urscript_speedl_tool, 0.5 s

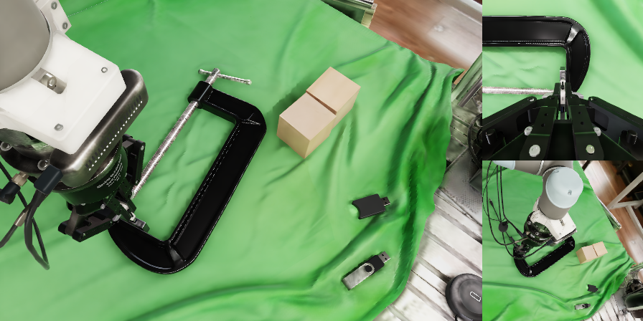R -147 486 179, 3 100 1, -44 2 -90, 8. Camera 563, 0 89 45, 100 0 0

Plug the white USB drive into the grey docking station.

speedl(in_tool([0.000, 0.001, 0.008, 0.00, 0.00, 0.00]), a=5)
rq_move(255)
